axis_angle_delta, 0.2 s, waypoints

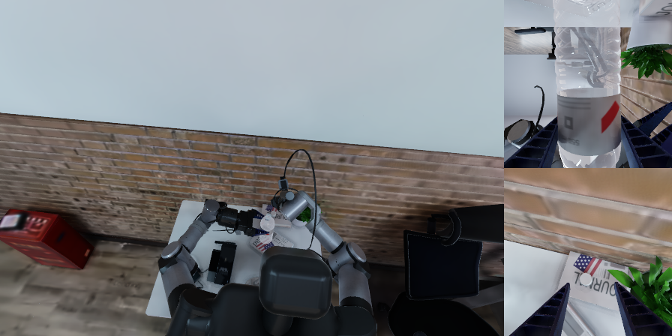R 592 -40 219, 64 17 -75, 26 -97 0, 53. L 449 18 206, 2 -95 -32, 100 2 -2, 65. Camera -109 65 1265, 65 4 -76, 10 -100 3

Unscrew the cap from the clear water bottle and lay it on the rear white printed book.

right position: 0.1 -1.0 5.0; rotation: 0.18 -0.70 -0.69 0.5; gripper: 5.4
left position: -0.2 -3.0 -1.0; rotation: -0.67 -0.73 -0.09 0.9; gripper: 2.4
